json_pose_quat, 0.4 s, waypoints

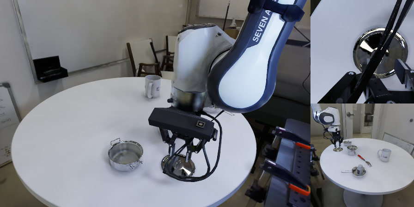R 408 164 41, 0 0 -100, 97 24 0, 41. Camera 228 539 414, 53 -71 -46, -79 -61 5
{"arm": {"position": [0.408, 0.164, 0.041], "rotation": [0.001, -0.618, -0.786, 0.001], "gripper": 0.041}}

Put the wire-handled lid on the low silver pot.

{"arm": {"position": [0.406, 0.165, 0.027], "rotation": [0.001, -0.624, -0.781, 0.002], "gripper": 0.040}}
